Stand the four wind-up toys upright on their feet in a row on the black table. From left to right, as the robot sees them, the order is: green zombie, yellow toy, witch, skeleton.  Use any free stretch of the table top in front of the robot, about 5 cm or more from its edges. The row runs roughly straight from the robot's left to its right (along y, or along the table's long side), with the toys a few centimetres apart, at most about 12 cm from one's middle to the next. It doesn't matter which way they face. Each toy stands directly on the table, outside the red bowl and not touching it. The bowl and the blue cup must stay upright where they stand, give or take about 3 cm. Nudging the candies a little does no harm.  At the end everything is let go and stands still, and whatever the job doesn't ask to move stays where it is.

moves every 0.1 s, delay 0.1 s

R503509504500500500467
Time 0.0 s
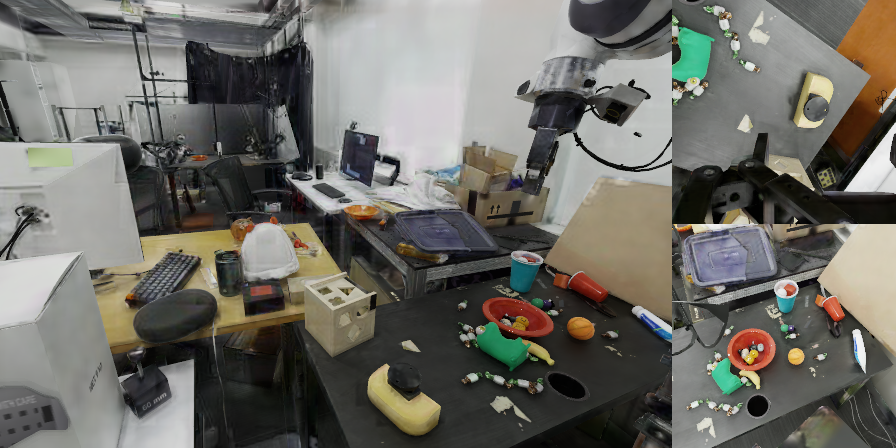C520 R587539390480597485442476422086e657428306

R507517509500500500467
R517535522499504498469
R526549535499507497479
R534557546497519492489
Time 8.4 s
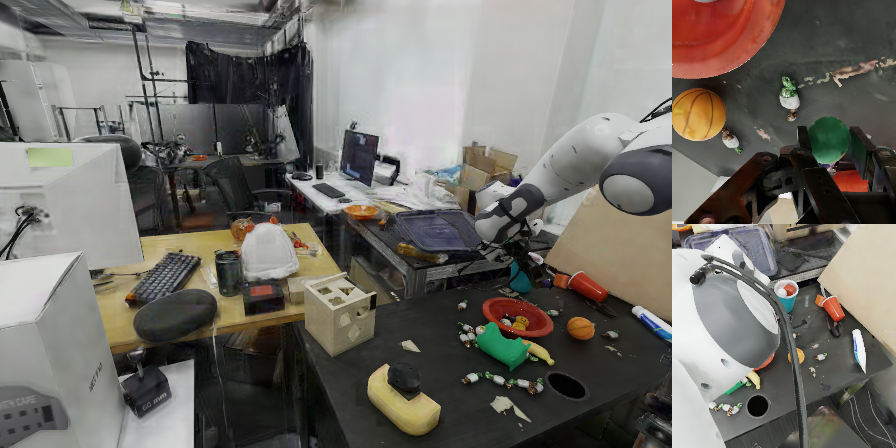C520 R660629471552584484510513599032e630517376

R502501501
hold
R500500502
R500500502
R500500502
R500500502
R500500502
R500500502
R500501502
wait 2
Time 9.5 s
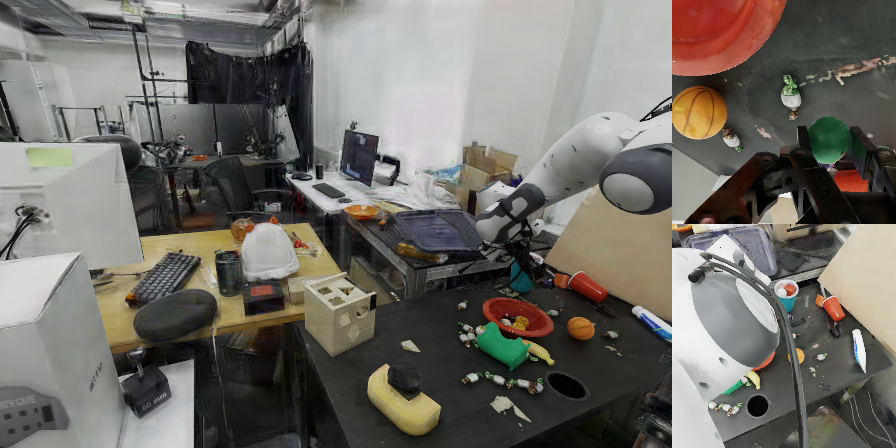C520 R660629471553583484510513599032e630517376

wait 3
R500495497500500501490
R500489494
R499479481497499508490
R498470466494498515490
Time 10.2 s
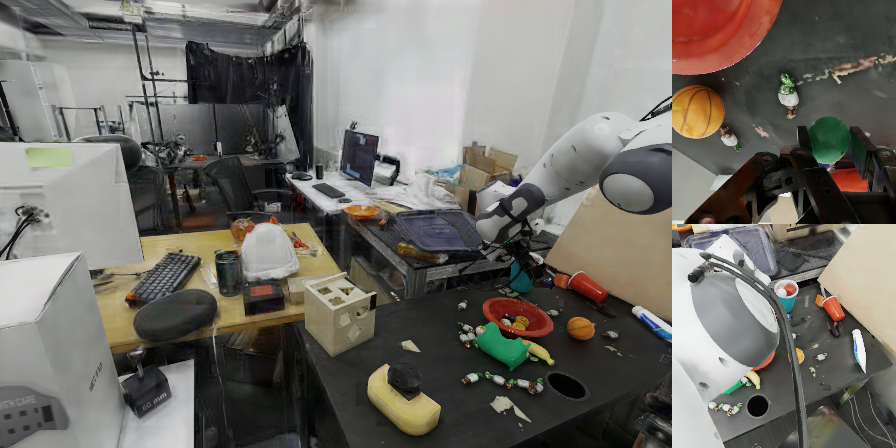C520 R660629472553584485510512599032e630515376

R494466442489497530490
R489464422484496542490
R484469406484494551490
R482472400486493556490
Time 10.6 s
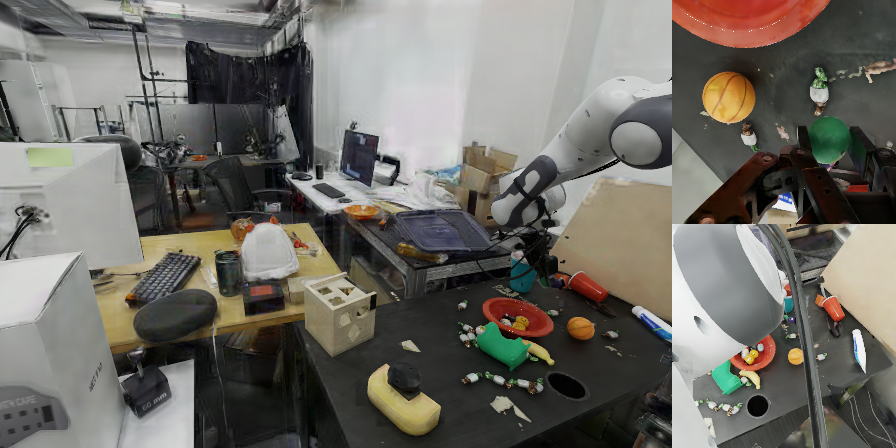C520 R662623462533592477501524597032e633498376

R479479397490493558490
R478484398493492558490
R478493402498493557490
R478501406500494556490
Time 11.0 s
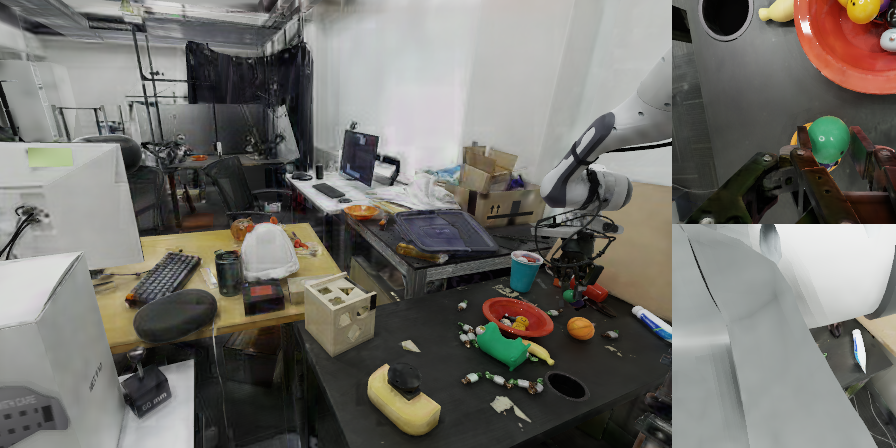C520 R661621436482592466478530593032e654478374

R478513413502495555490
R479522421504497554490
R481530442505499542490
R482536461504501530490
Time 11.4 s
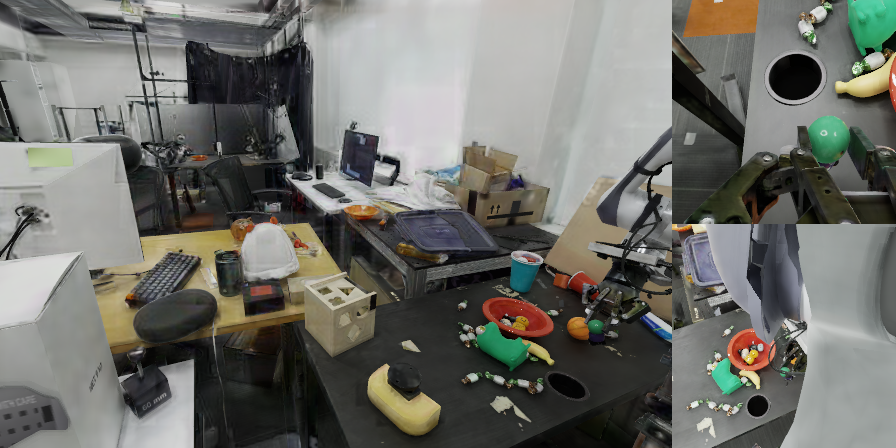C520 R659626410439571464461512591031e676479371

R481532481503501518490e518540506
R481525496501500510490e503532508
R482516505500500505490
R486510506
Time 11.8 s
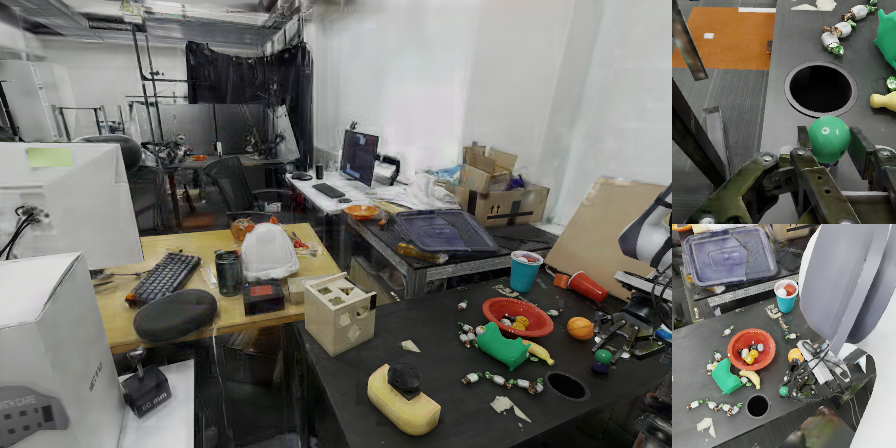C520 R658638401427559467460502592031e686491372

R489504505
R491500503
R492499502
R492499501
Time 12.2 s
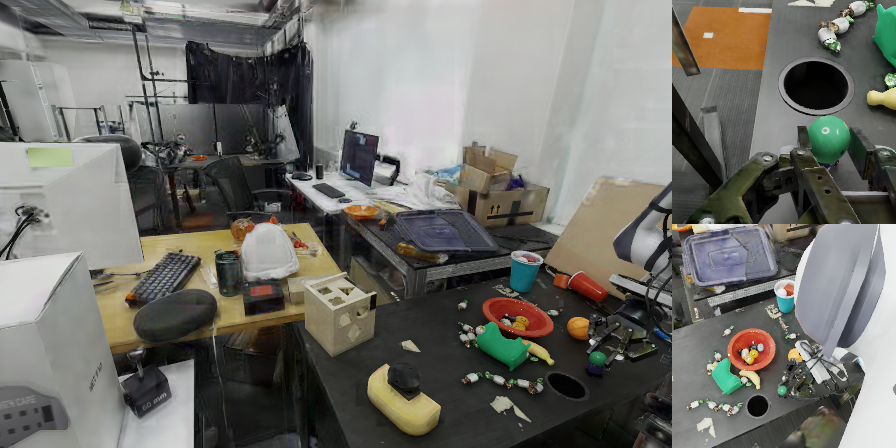C520 R657640403427559467459501591031e686494373

R492499500
R493499499
R494499499
R497499499
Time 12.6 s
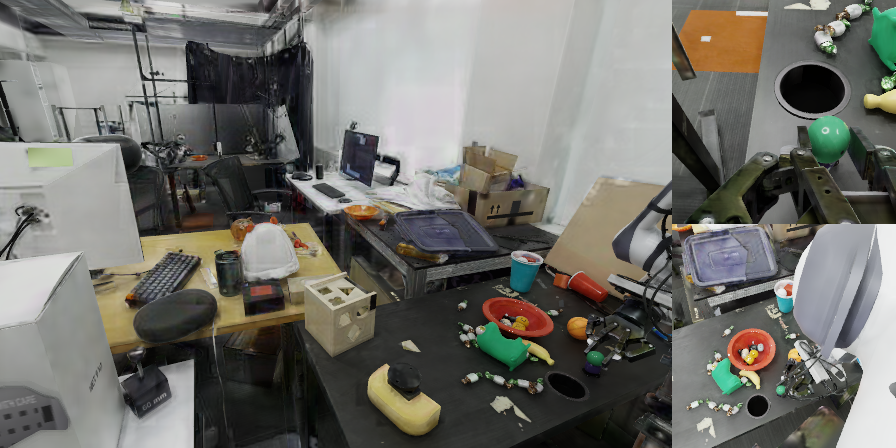C520 R655640403425558467460501592031e685494373

hold
hold
hold
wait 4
R500499500500500500518
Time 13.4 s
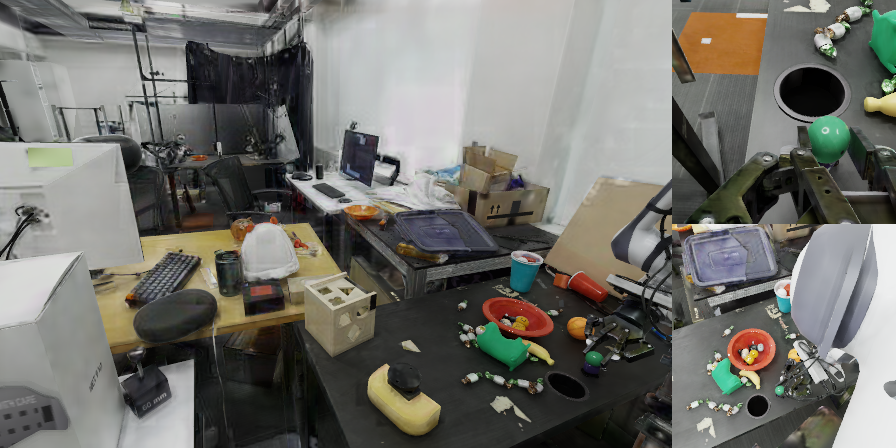C520 R655640403425558467460501592031e685494373

R500499500500500500518
R500499500500500500518
R500499500500500500512
R503490502
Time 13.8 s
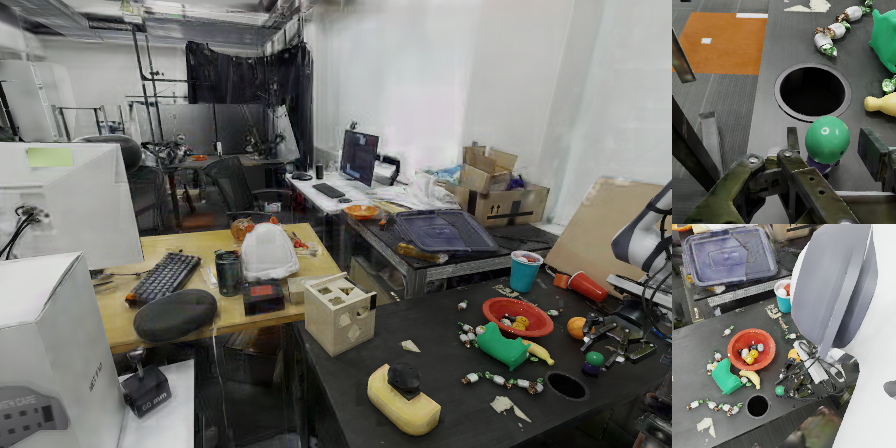C520 R655640403425558467460501592048e685494373

R507482504
R506464517503498497500
R504450530505496493500
R488449549510491485500
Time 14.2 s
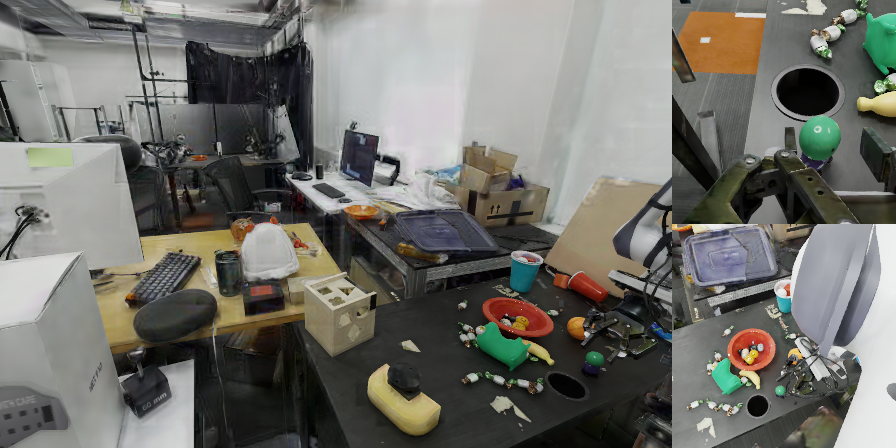C520 R656636406426559468460500592049e684492373

R472454561513486478500
R459463567515482472500
R452471570516481469500
R455488562515482471500
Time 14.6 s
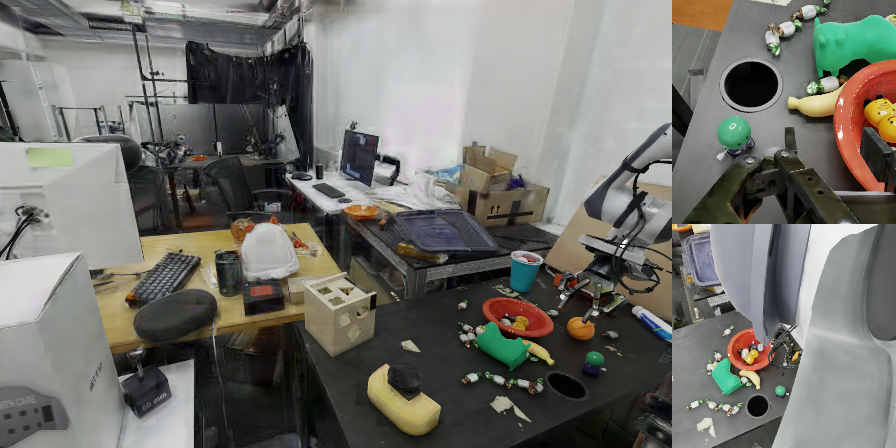C520 R649623426441575469449496586049e672481373

R463502555514484474500
R481519533509490482500
R495530516506495489500
R508529507503498494500e491519507
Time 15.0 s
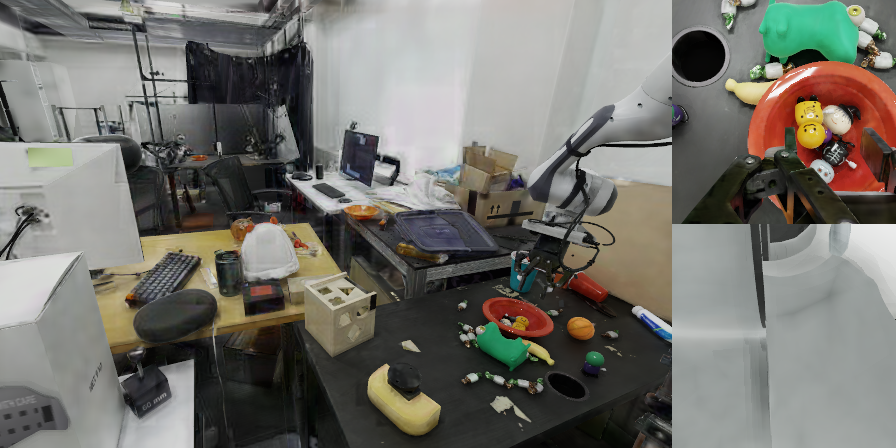C520 R633620441465589471435499576049e654477374

R514523504502500496500e498515506
R512514506502500497500
R506507507
R502505507
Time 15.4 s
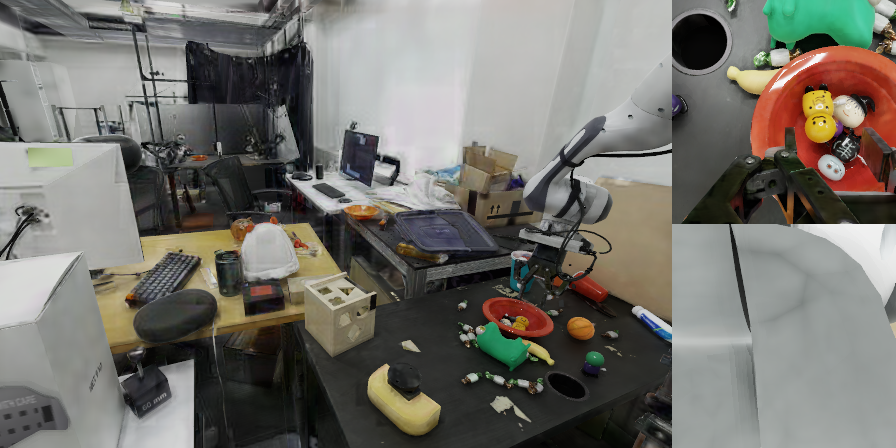C520 R635625440468590471435501576049e652481375

R501505506
R501505504
R501505502
R502503501
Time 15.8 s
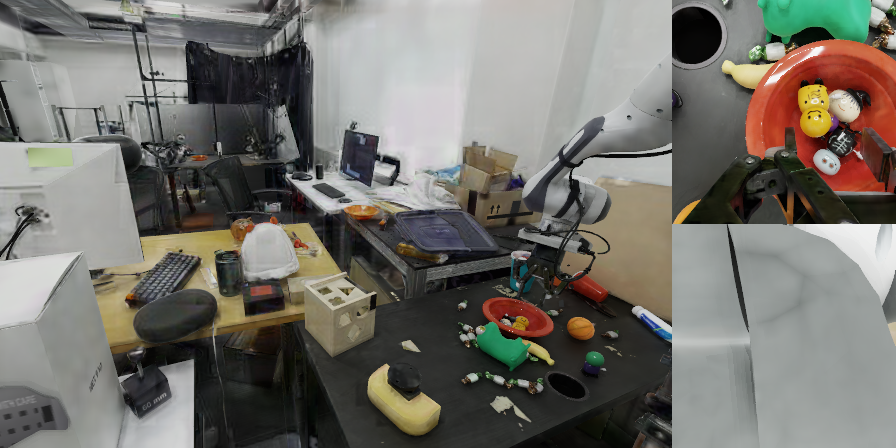C520 R635626442469591473435500576049e652481375

R502502500
hold
hold
hold
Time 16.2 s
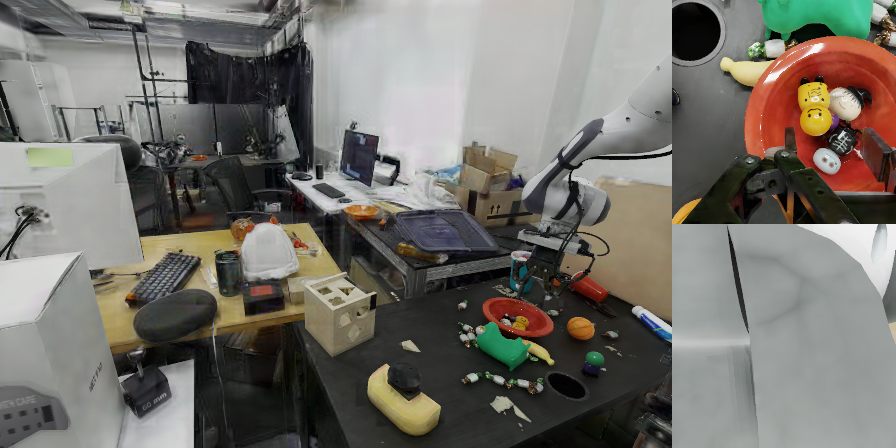C520 R635627442469591473434500575049e652482376

hold
R500504499
R499509498
R496522496501499502500
R492533495501498503500
R489536494501499503500
R486535494501500503500
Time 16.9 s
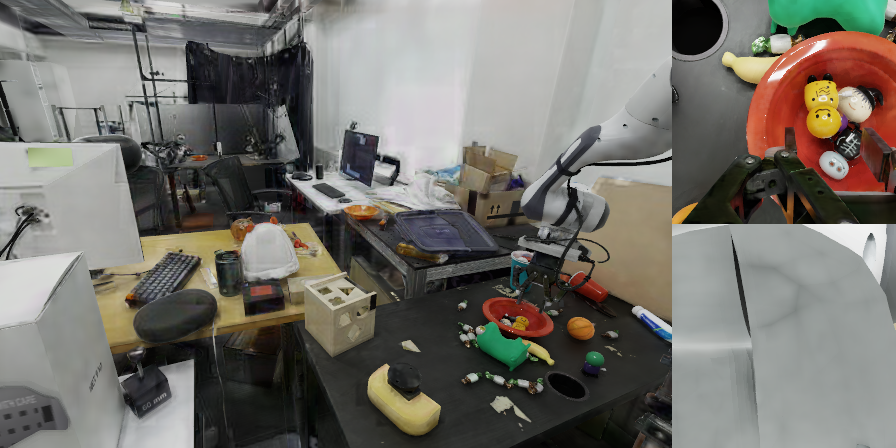C520 R635632440470591473433500574049e652485376

R487527497501501503500
R488519499501502503500
R491509502501502503500
R493503503501502503500
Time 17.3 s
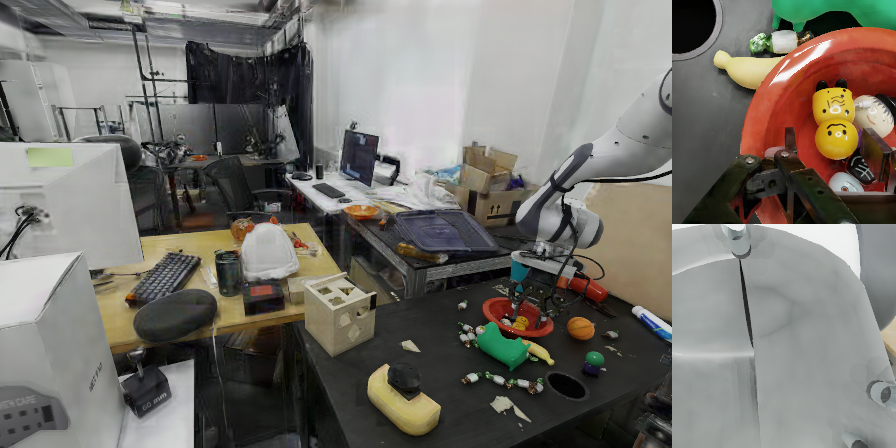C520 R633641438470591473432500573049e651491378

R494499504501502503500
R494498503501502503500
R494499502500502503500
R494499501500502503500
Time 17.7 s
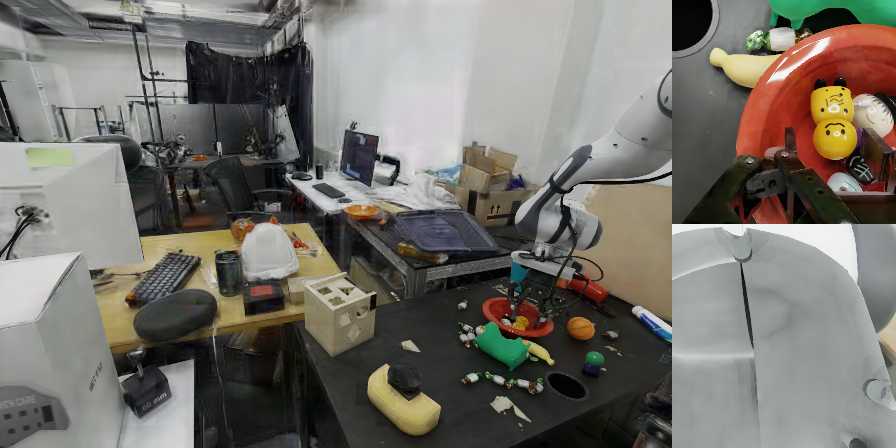C520 R633642438470591473432499573049e651491378

R495499501500502503500
R496499501
hold
hold
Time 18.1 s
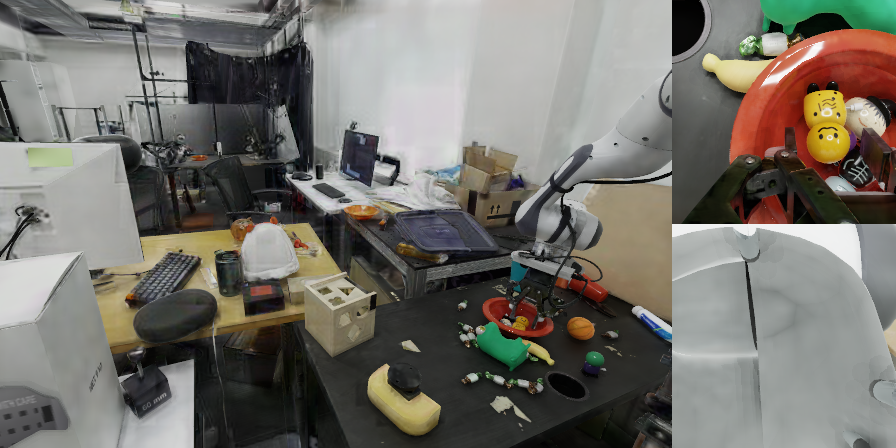C520 R632641439467591474433497574049e652492378

hold
hold
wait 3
R500500499500500500460
R501500499500500500460
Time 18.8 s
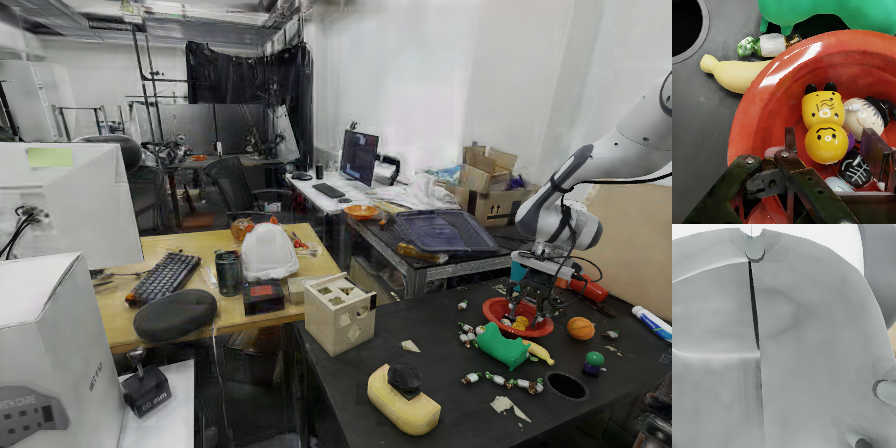C520 R631641439467591474433497574048e652492378

R500500499500500500460
R501500499500500500463
R501500499500500499469
R501499499500500499469
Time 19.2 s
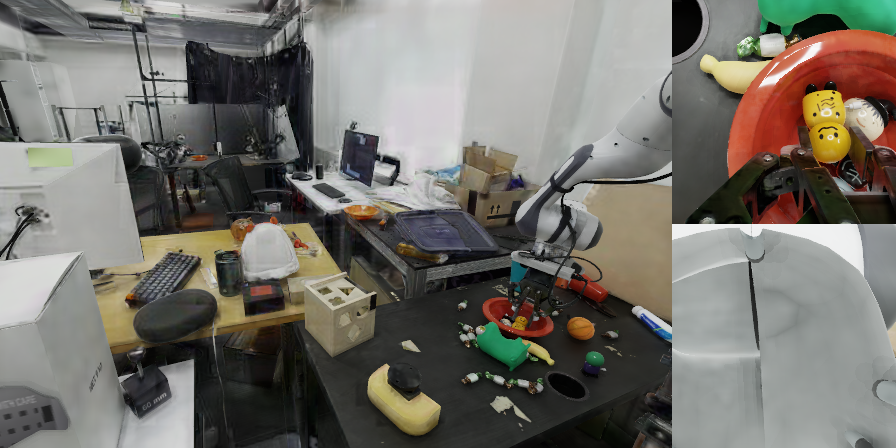C520 R631641439467591474433497574031e652491378

R502492500500500499469
R503484501
R505466503
R507448504
R508444501
R508446496
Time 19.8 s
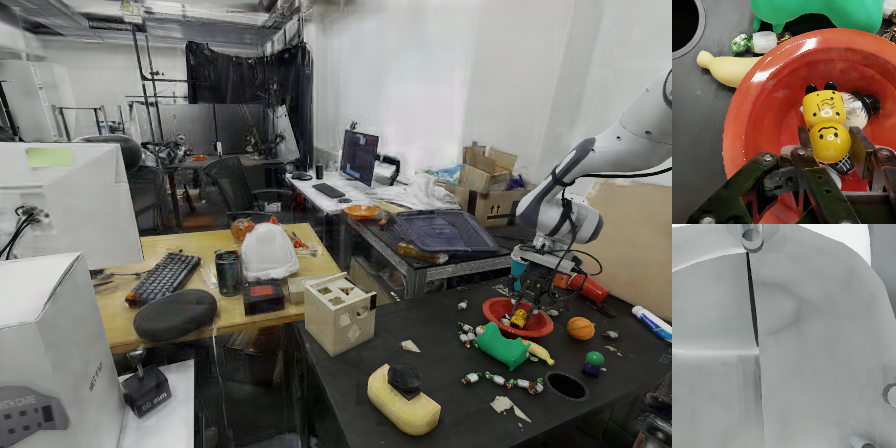C520 R632636442467591476433495574031e652488377

R507462490497500499490
R505477487497500499490
R504488486497500498490
R504492487497500498490
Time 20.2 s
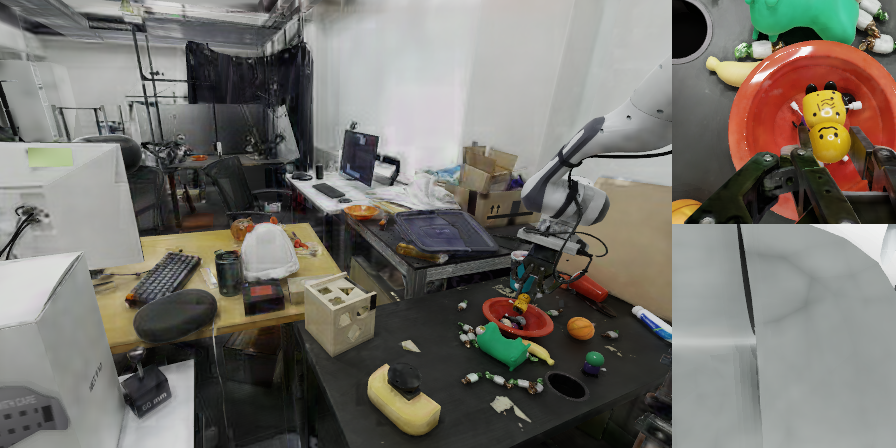C520 R633626444466591476433494574031e653481375

R504492489497500498490
R504492491
R504491492
R503493494
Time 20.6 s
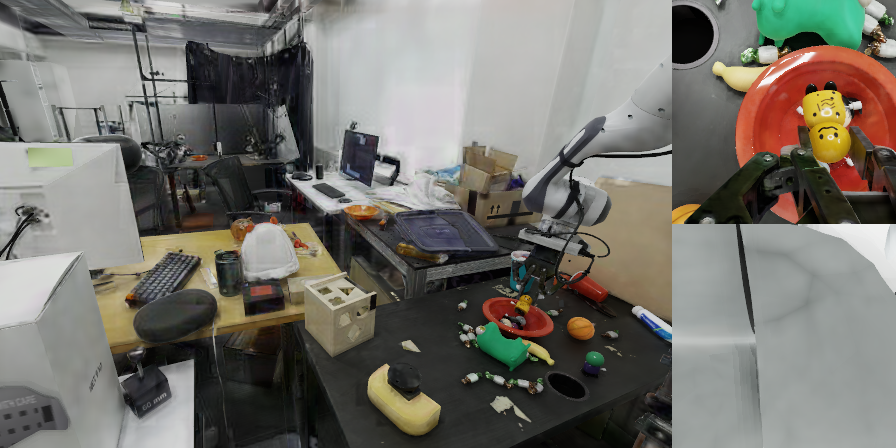C520 R633626442466591475433496574031e653480375

R502495496
R500498498
hold
R499502500
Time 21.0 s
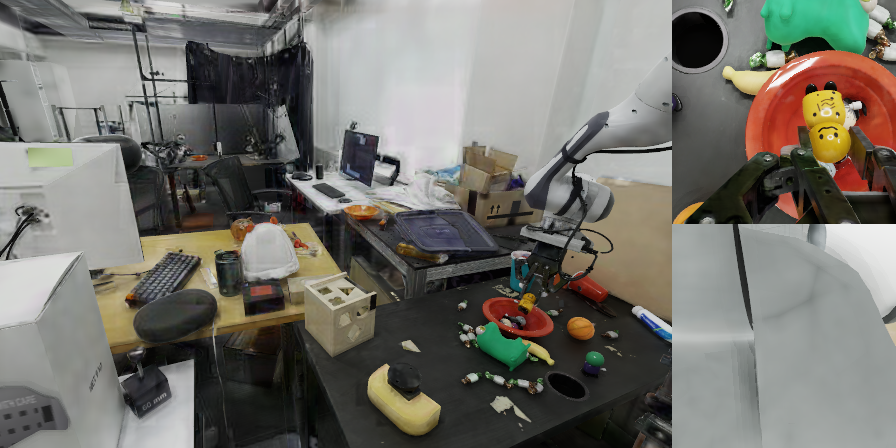C520 R634623440467591474433497574031e653478374

R500502501
R500502502
R500502502
R500502502
